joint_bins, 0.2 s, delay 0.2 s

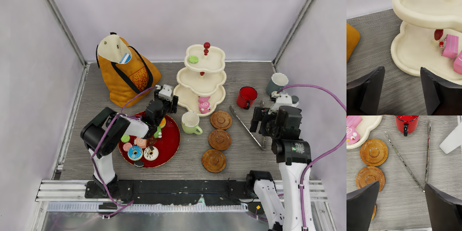R joints -5 37 51 -49 0 0, 213 -320 233, 82 -7 -57, -8 -100 0, 71. L joints -38 107 43 55 -14 -2, 414 40 114, 91 -38 -15, -39 -92 1, 57. Camera -176 13 961, 50 2 -87, 1 -100 -2

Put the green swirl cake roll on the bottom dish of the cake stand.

128 128 128 128 128 128 213 115 108 130 84 102 106 169
